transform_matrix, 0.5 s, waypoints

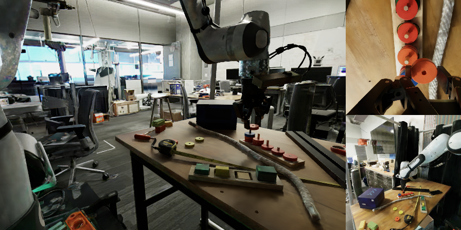R 660 -17 88, 11 -2 -99, -91 40 -11, 36. Camera 62 -300 259, 63 75 -21, 76 -65 -2
matrix: -0.404 -0.908 0.113 0.660 -0.914 0.404 -0.019 -0.017 -0.028 -0.111 -0.993 0.088; gripper: 0.036

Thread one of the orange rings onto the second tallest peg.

matrix: -0.338 -0.933 0.120 0.675 -0.940 0.340 -0.008 -0.027 -0.034 -0.116 -0.993 0.076; gripper: 0.000
